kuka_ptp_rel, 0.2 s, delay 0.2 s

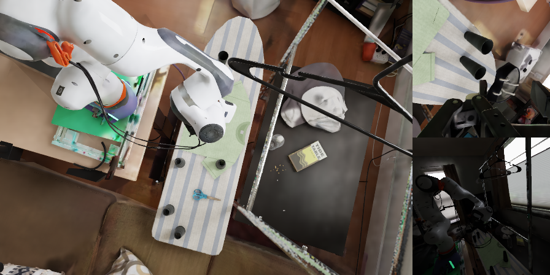R joints -13 -7 12 -153 46 117 -78, 324 133 452, -25 62 -74, -59 51 63, 51. Camera 435 -202 1425, -5 15 -99, 95 30 0

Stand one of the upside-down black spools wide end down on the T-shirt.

PTP_REL {A1 1.53, A2 2.53, A3 1.24, A4 -0.88, A5 3.70, A6 3.80, A7 -8.69}
GRIP(55.9)
